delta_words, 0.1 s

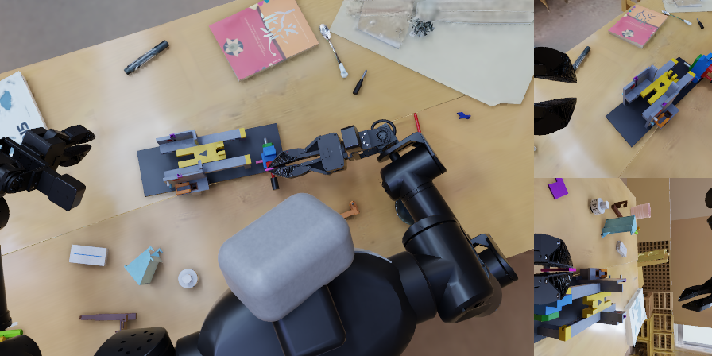R 14 1285 231, -94 27 -20, -21 0 98, 4. L -360 1138 259, 34 87 36, -44 49 -76, 18. Camera 1403, 0 99 16, 100 0 0

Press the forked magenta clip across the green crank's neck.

R right 1 down 3 tipaway 0 close 4 L right 0 tipaway 0 open 1
